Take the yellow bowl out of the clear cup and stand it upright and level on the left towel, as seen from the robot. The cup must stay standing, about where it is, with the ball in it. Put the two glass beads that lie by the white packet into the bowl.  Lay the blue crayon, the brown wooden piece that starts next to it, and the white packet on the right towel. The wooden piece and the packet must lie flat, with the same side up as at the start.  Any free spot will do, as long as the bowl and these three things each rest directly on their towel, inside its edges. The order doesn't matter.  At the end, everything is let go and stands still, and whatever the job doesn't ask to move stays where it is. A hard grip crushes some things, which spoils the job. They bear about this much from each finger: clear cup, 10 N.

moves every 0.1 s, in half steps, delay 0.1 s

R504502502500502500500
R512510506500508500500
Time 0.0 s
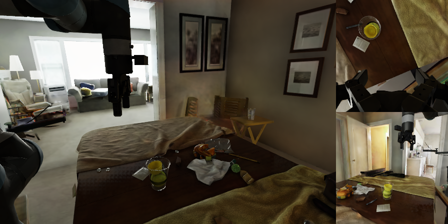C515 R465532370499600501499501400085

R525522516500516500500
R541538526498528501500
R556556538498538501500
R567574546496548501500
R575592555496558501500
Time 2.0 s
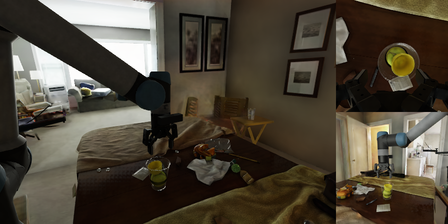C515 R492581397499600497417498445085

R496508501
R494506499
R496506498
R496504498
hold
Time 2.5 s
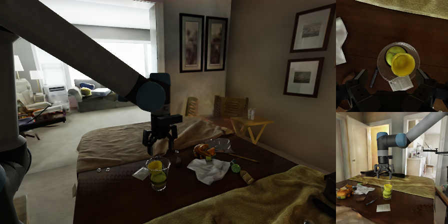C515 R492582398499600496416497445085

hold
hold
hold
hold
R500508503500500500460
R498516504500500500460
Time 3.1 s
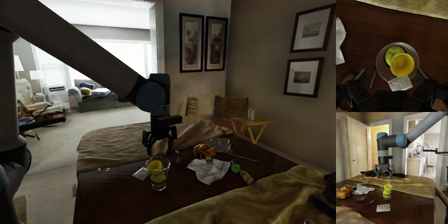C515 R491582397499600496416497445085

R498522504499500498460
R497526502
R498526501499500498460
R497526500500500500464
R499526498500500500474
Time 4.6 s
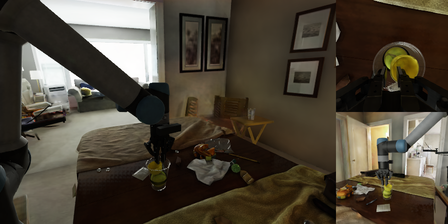C515 R491590398499600496416497445019

R500510500
R499510498
R499510498
R500508497
R502508499
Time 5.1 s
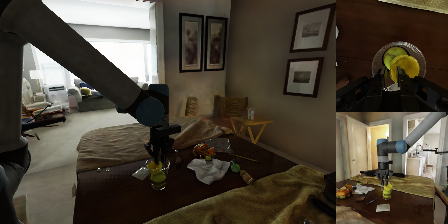C515 R491592398499600496416497445019

R502508499
R502510499
R502510499
R502508499
R502504499
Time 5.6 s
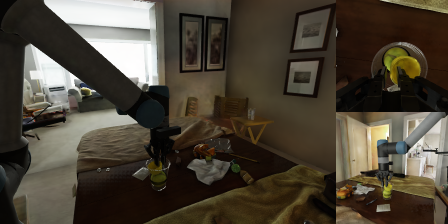C515 R491593398499600496416497445019

hold
hold
hold
R502500499500500500481
R502500499500500500481
R500500500500500500481
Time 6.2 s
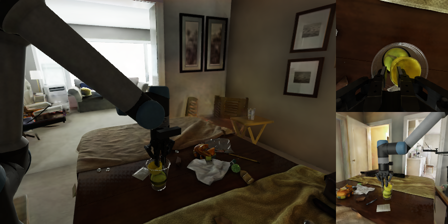C515 R491593397499600495416497445019

hold
R501484502500500500495
R503468500500500500495
R506428501500500500495
R510390503
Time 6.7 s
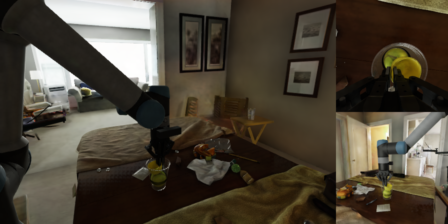C515 R491592397499600495416497445005

R486380521498484501495
R460382540497468502495
R459412538496470501495
R465440530497476500495
R478464520497484500495
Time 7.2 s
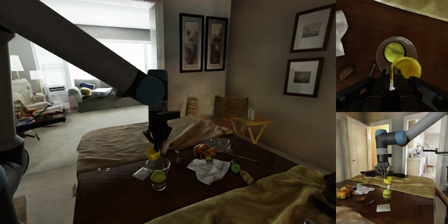C515 R489578400498600494421495438005

R489480512500492500495
R495486507
R498490504
R500492503
R498496501
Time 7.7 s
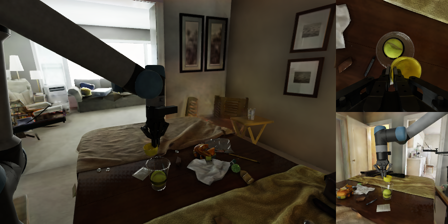C515 R487575402499600493425495434005

hold
hold
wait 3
R493508513498492501495
R468526553497472502495
R429554610493442503495
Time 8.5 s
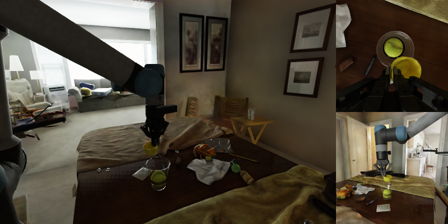C515 R486574403499600494425495434005

R377586670489410506495
R391576649491420505495
R343600679488400507495
R297620691486384508495
R328600653488406507495
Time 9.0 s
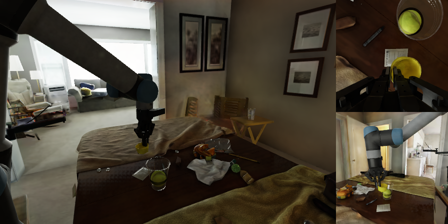C515 R471585424499599489456490411005

R289616656485394507495
R341588609489422506495
R314598607488416504495
R312598594488418504495
R331588576490428503495
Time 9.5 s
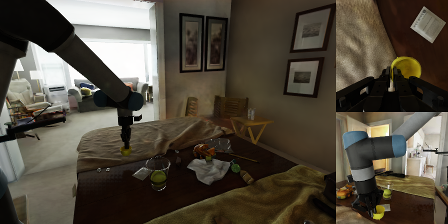C515 R443600445503599483504483402005

R376566553493446503495
R423542531496466501495
R458524515497482500495
R481514508498492501495
R491508505
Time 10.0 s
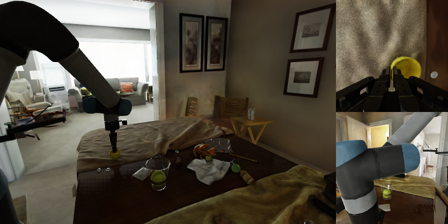C515 R425609453506598481529480407005

R497506502
R500504503
hold
hold
hold
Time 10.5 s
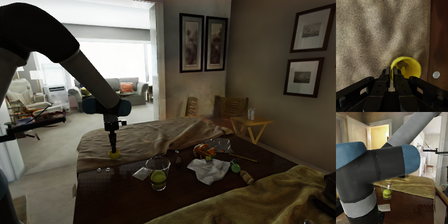C515 R424609453506598481531480407005

hold
hold
R500498497500500500519
R502498499500500500519
R498470504500500500519
R497444510502500499519
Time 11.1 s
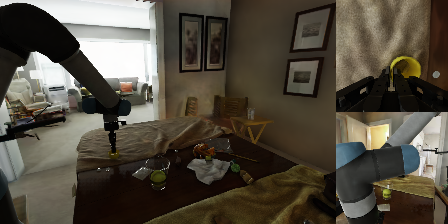C515 R424609453506598481531480407010

R499428486504484502514
R499422460509468505506
R500422436513454507506
R501426418516444510506
R502444432513456507500
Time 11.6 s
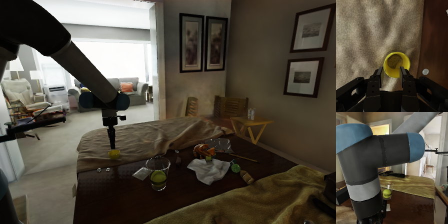C515 R424600450506599484541483410030

R501462453509468505500
R500478472507482502500
R500488487504490502500
R501492494
R500496497
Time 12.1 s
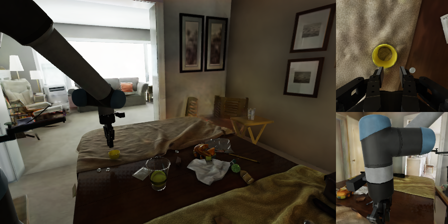C515 R424595443505599489555488417030

hold
hold
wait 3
R501508492500498500500
R506526469502486503500
R510550436508472507500
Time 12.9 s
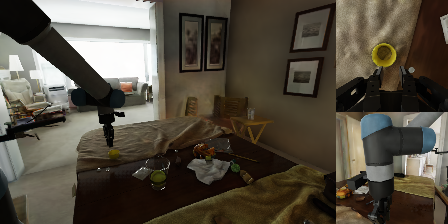C515 R425595442505599490556489418030

R509570403510456510500
R506578380514446512500
R500576375516444510500
R496560393513452507500
R496540424509468505500
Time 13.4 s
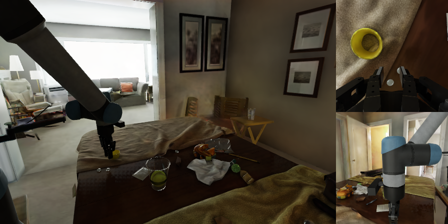C515 R426604428501600496573496431030

R495524453507480502500
R496512475504490502500
R498506488
R499502496
hold
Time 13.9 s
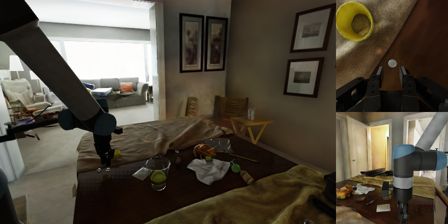C515 R425608421500600500580500440030

hold
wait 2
R501514502
R504540502
R506554501
R506550501
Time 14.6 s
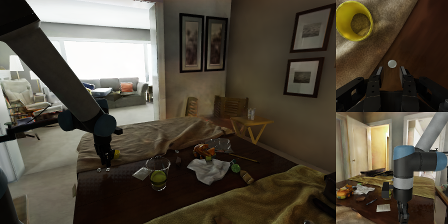C515 R425610421500600501580500440030

R503538500
R502522499
R499514498
R499508498
R499506498
